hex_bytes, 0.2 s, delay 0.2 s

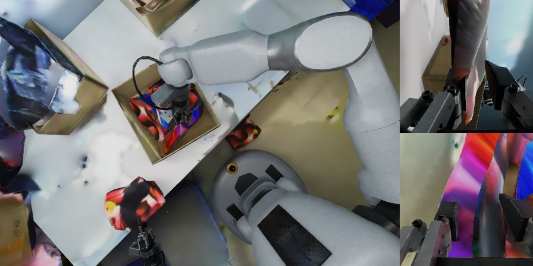R -91 775 74, -4 90 -43, -74 27 62, 44. L -267 785 -316, -32 1 95, -8 -100 -1, 22. Camera 926, -3 100 4, 100 3 0

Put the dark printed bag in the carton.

8067FE76C8008008008B775F8FF8F07C981B7A8FFF
